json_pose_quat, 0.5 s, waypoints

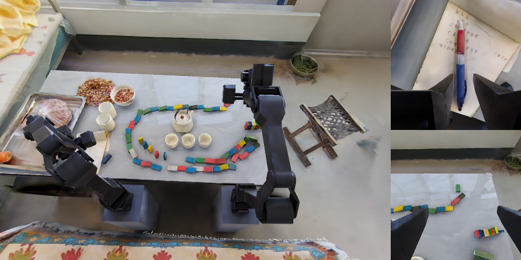R 349 -227 272, 76 0 -65, 0 -100 0, 86. L 182 429 56, 13 -4 -99, 47 -88 10, 24. Camera -149 -39 845, 50 -1 -87, 2 -100 2
{"right": {"position": [0.349, -0.227, 0.272], "rotation": [0.001, -0.907, 0.002, -0.421], "gripper": 0.086}, "left": {"position": [0.182, 0.429, 0.056], "rotation": [0.038, 0.967, 0.246, 0.057], "gripper": 0.024}}

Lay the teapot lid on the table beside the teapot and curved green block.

{"right": {"rotation": [0.001, -0.907, 0.001, -0.421]}, "left": {"position": [0.182, 0.429, 0.071], "rotation": [0.037, 0.967, 0.246, 0.058], "gripper": 0.025}}
